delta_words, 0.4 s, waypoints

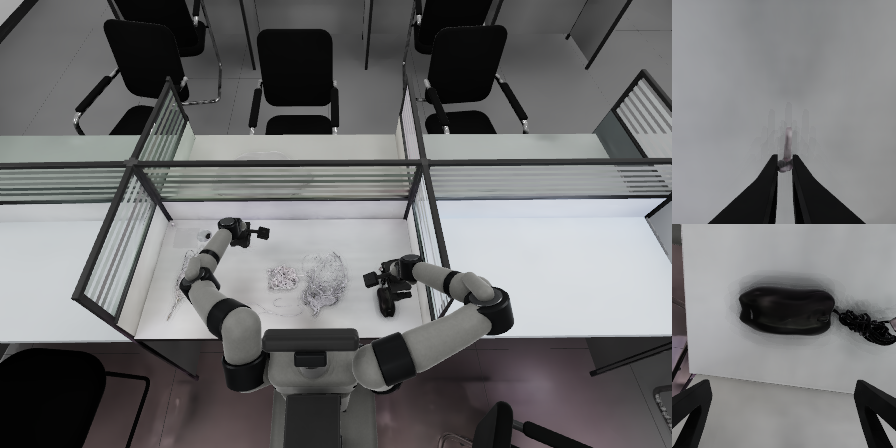R 203 1150 508, -1 100 0, -18 0 98, 89. L -353 1258 733, -1 100 1, 1 1 -100, 9. Camera 1302, 1 83 55, 100 -1 0

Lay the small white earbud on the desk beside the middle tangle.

R right 0 open 1 L right 146 down 4 away 5 tipnear 1 ccw 8 close 5
